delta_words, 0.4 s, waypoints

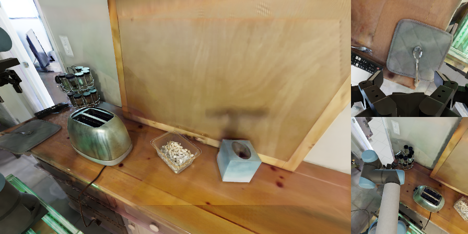R -720 327 572, 0 100 1, 2 1 -100, 85. Camera 533, 3 57 82, 100 -5 0

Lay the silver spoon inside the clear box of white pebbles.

R left 48 down 131 near 30 tipnear 1 cw 1
